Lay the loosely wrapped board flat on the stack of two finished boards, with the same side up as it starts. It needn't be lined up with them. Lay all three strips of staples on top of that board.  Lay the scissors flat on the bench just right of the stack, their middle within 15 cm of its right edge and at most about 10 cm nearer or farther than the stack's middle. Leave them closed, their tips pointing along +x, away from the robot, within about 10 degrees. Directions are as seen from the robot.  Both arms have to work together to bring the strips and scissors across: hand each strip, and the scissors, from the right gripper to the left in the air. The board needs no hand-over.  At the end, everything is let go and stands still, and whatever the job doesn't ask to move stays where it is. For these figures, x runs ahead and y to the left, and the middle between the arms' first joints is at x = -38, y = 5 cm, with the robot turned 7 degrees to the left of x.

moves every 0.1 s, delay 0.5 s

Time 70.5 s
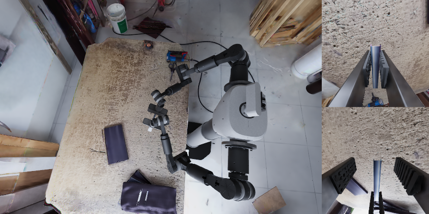C572 R486820339481598498593518467062e549783402 L478820317487598514407483533012e521789238

L498501497e500501497
L492501489e500502494
L484501477e501505490
L478502464500499498490e503507486
L474504452500498497490e503508482
L470506441499498497490e505510479
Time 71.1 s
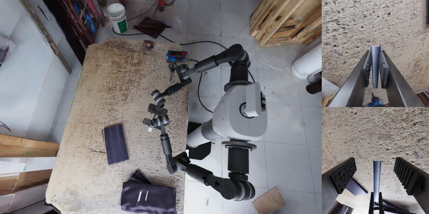C572 R486820339481598498593518467062e549783402 L478820316487598514407483533012e520789237

L470508430499498497490e506511477
L473509421500497497490e508512473
L478511411500497496490e510512472
L484512404500497496490e511512472
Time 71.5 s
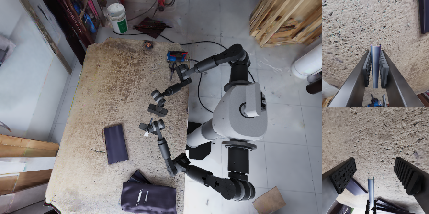C572 R486820339481598498593517467062e549783402 L469820302489598514407485533012e521792232

L491513400500496496490e512511471
L500513399500496496490e513510471
L509512399501497496490e514510473
L517511402501497496490e514509474
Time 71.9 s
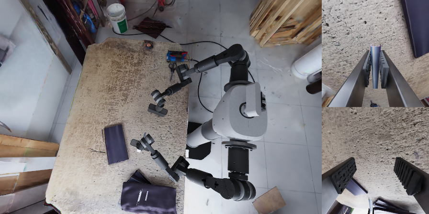C572 R486820339481598498593517467062e549783402 L457824269493599513406490533012e524796221

L523509409501496496490e514508475
L528507417502496497490e514507478
L531506426502497498490e514506480
L531505437502497499490e513505483
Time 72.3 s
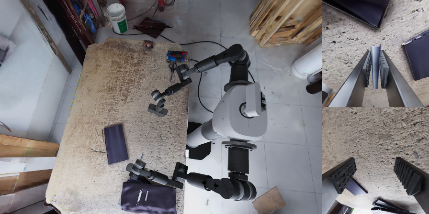C572 R486820339481598498593517467062e549783402 L456829226499599513405495530012e530801210

L529504447502497499490e511504486
L525502459e508503488
L519501471e506502491
L511501484501499500490e503501495
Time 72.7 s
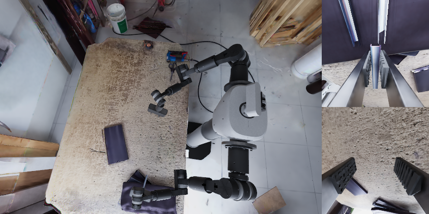C572 R486820339481598498593517467062e549783402 L467833190503599515404499528012e535804201

L503500494e500500498
hold
hold
hold
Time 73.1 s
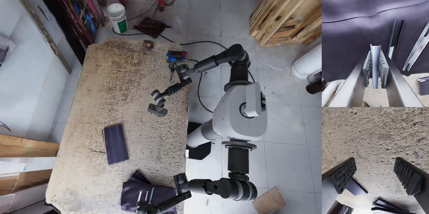C572 R486820339481598498593517467062e549783402 L478834172504599517403500526012e539806196

hold
L499504500
L500509500
L500509501
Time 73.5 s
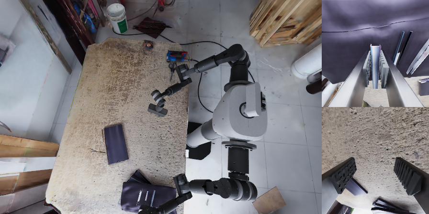C572 R486820339481598498593517467062e549783402 L479834170504598517403500525012e540806195

L501508500
L501507500
L500506500
L500503500500500500516
L500500500500500500516
L500499500500500500507
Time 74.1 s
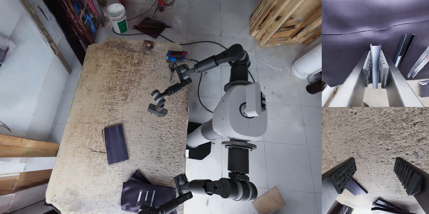C572 R486820339481598498593517467062e549783402 L479837169504599517403499525012e541807195

hold
L500495500500500500505
L500491500500500500505
L499490500500500500507
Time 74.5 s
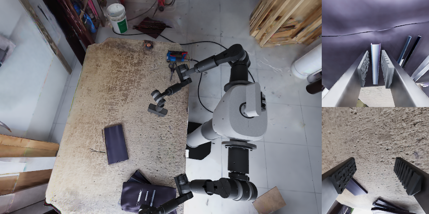C572 R486820339481598498593517467062e549783402 L479839169504599517403500525028e542807195

L499490500500500500506
L499490500500500500507
L499489500500500500506
L499494500
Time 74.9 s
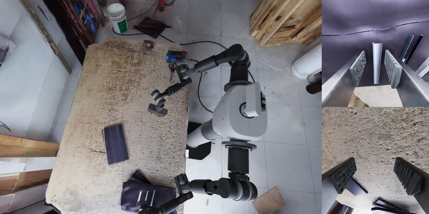C572 R486820339481598498593517467062e549783402 L480838170505598517403500525032e541807195

L499498500
hold
hold
R500501502499500499500e501501500
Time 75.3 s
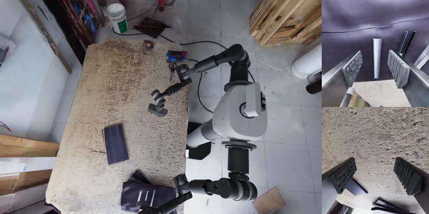C572 R486820339481598498593517467062e549783402 L480834170505598517403501525043e540806195

R500504508498499497500e503505504
R501507517497499496500e507511508
R501512528496499495500e511517513
R502517538494498494500e515521517
R503521548493498493500e519524521
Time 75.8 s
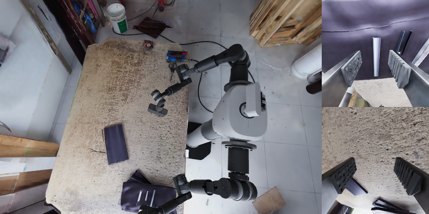C572 R486820339481598497593517467062e549784403 L480833170505598517403501525043e539805195

R505525558493499493500e522526523
R508527567493499494500e526527525
R513529576494499495500e530528528
R518530583495499496500e533527530
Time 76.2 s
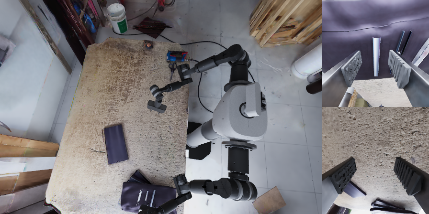C572 R486824350489599491595508470062e554790407 L480833170505598517403501525043e539805195

R523530588496500497500e536525531
R529528592497500499500e539523532
R535525593499500500500e540521533
R540522592501500500500e540517532
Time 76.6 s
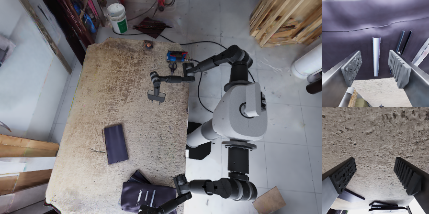C572 R489835377498598480597497475062e564800418 L479833170505598517403501525043e539805195

R542516587502499501500e538513530
R542511580503498501500e536510528
R541507571504498501500e532507525
R537502561504499501500e528504521
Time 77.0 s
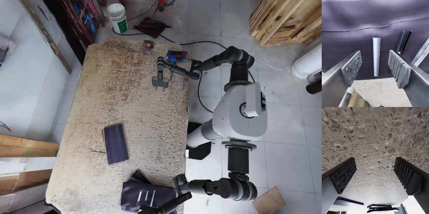C572 R501845414500597475597495478062e579809430 L480833170505598517403501525043e539805195

R531500549504499501500e523502518
R523499535503499500500e517501513
R514500520e510500507
R505500508e504500503
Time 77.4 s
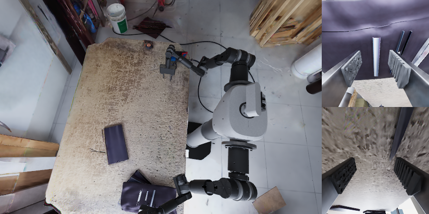C572 R518850448499598478598498483062e593814441 L479833170505598517403501525043e539805195

R502500502
hold
hold
hold
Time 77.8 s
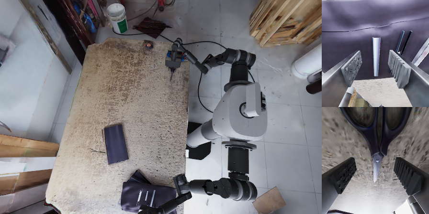C572 R528850463498598482599499484062e601815447 L479833170505598517403501525043e539805195

R501504497
R502509494501501500500
R502511495
R502512496
R501513498
R501512499
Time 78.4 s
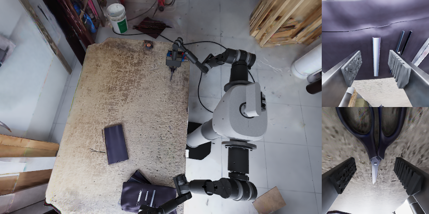C572 R529850464499598482599499484062e602815447 L479833170505598517403501525043e539805195

R501507499
R500505499
R500506499
R500504500500500500460
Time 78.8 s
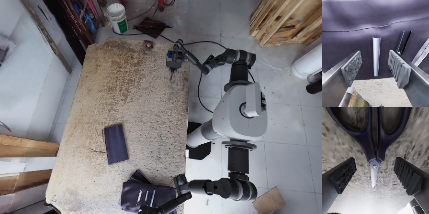C572 R529854462498599483599500483062e604817445 L479833170505598517403501525043e539805195

R500501500500500500460
R500500500500500500460
R500500500500500500460
R500500500500500500460
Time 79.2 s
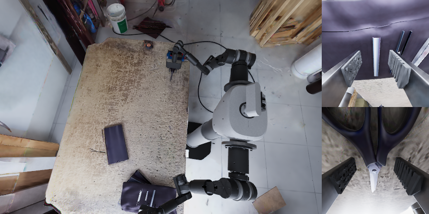C572 R529857462498598483599499483062e605817445 L479833170505598517403501525043e539805195

R500500500500500500460
R500499497
R499497494
R499497494
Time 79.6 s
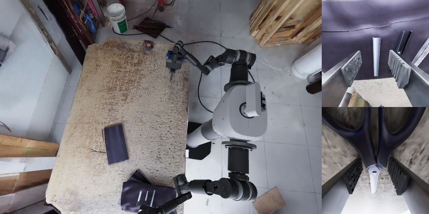C572 R529858462498598483599499483042e605817444 L479833170505598517403501525043e539805195

R498495494
R498493494
R499491496
R500490498e500498506
R499490499e499497507
R499489500
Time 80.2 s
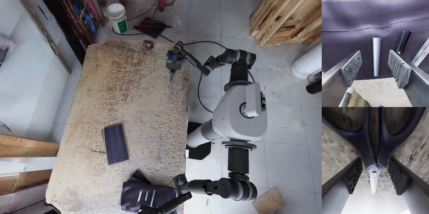C572 R529857460498598483599499483042e605817444 L479833170505598517403501525043e539805195

R499493500
hold
hold
hold
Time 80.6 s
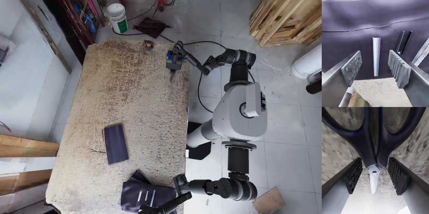C572 R529853458499598483599498483042e604817444 L479833170505598517403501525043e539805195

R497500497e499500499
R490501487498501500490e494500496
R480501473497501501490e487499491
R471500459497502501490e481498487
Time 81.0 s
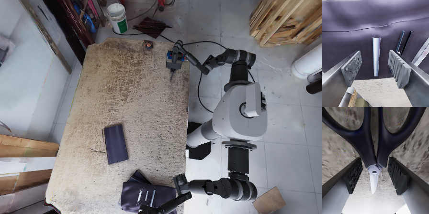C572 R529852458498598483599499483042e603816445 L479833170505598517403501525043e539805195

R463498445496502500490e474496483
R458495434495501500490e469493480
R455490425495502501490e466491478
R456486417497502501490e464488476
R459482411498500501490e462484474
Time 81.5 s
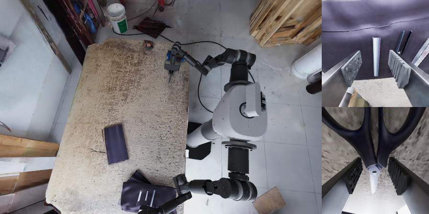C572 R521852448497598480598499480042e598816442 L479833170505598517403501525043e539805195

R462478408499500501490e460481474
R468476408500501502490e460478474
R475475411502500503490e463476474
R481474416503500503490e464473475
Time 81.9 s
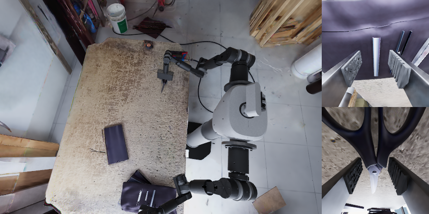C572 R503849417496597474597497475042e585812433 L479833170505598517403501525043e539805195

R486475422504501504490e466471476
R490478431505501505490e469471478
R494481441506501505490e473472479
R496483451506501506490e477474481
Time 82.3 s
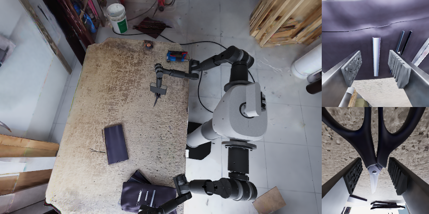C572 R489840379493597475596499472042e569803423 L479833170505598517403501525043e539805195

R497486460505501506490e481477485
R498490470504501505490e485480488
R498493479503500504490e490485491
R499495488502500502490e494491495
